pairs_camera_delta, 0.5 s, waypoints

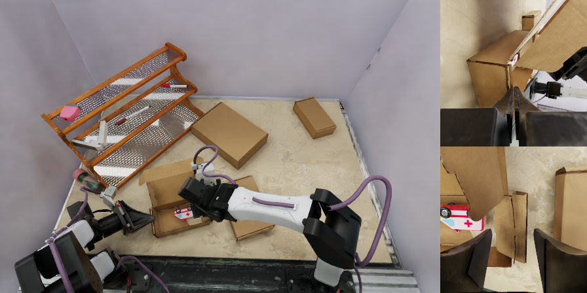R -46 195 827, -20 2 98, 96 -20 19, 55. L -227 230 806, 76 -31 57, 32 -59 -74, 0. Camera 856, 0 -56 -83

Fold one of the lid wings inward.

R: position x=-12 y=+14 z=+17 rotation rx=+0.0 ry=+0.3 rz=+0.0 grip=-18 | L: position x=-2 y=+7 z=+6 rotation rx=-2.3 ry=-2.3 rz=+1.0
